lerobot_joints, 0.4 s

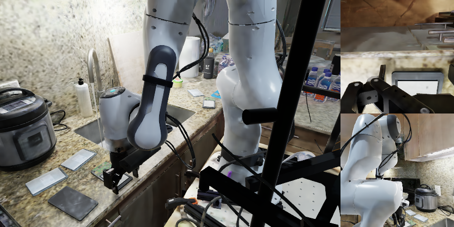R joints 49 8 -13 -158 2 166 42, 312 217 4, 0 -1 -100, 14 99 -1, 89. Camera -89 639 577, 42 -78 -47, -88 -48 0
{"j1.pos": 48.9, "j2.pos": 8.2, "j3.pos": -13.0, "j4.pos": -158.4, "j5.pos": 2.2, "j6.pos": 166.0, "j7.pos": 42.4, "grip.pos": 100}

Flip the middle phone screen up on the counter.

{"j1.pos": 48.3, "j2.pos": 8.3, "j3.pos": -12.3, "j4.pos": -158.4, "j5.pos": 4.0, "j6.pos": 166.4, "j7.pos": 40.7, "grip.pos": 100}
